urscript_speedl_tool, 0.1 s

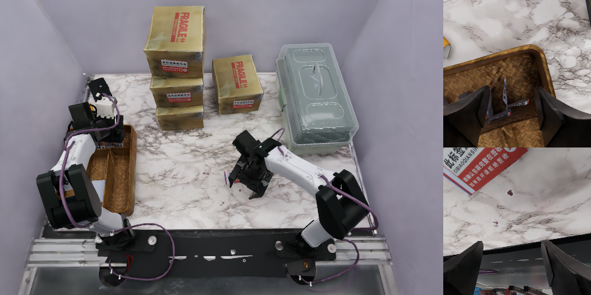R 78 912 306, -14 99 0, 86 12 -49, 70. L -393 887 521, 12 70 70, 99 -1 -17, 54. Camera 982, 1 89 46, 100 -1 0

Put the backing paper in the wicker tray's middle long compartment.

speedl(in_tool([0.054, 0.002, 0.006, 0.01, 0.00, 0.72]), a=5) # right
rq_move(39) # right
speedl(in_tool([0.000, 0.000, 0.000, 0.00, 0.00, 0.00]), a=5) # left
rq_move(87) # left
